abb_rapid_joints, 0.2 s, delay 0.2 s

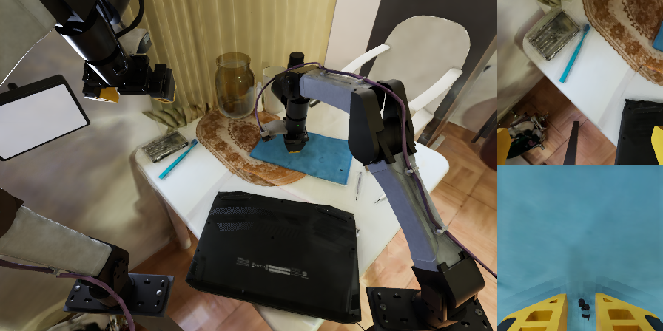R joints 29 148 132 -71 1 -69, 447 -68 22, 5 1 -100, 99 13 6, 15. L joints -15 79 98 -84 -8 -14, 275 260 314, 45 2 -89, 2 -100 -2, 93. Camera -152 12 592, 67 7 -74, 6 -100 -3
T_ROB_R: MoveAbsJ [28.6,148.0,131.9,-70.9,0.9,-68.7], vmax, fine, tool0;
T_ROB_R: g_MoveTo 14.5;
T_ROB_L: MoveAbsJ [-14.9,78.5,98.3,-84.3,-7.8,-13.9], vmax, fine, tool0;
T_ROB_L: g_MoveTo 92.9;

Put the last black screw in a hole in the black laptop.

T_ROB_R: MoveAbsJ [28.7,147.8,130.9,-70.0,1.1,-68.5], vmax, fine, tool0;
T_ROB_R: g_MoveTo 15.1;
T_ROB_L: g_MoveTo 93.0;
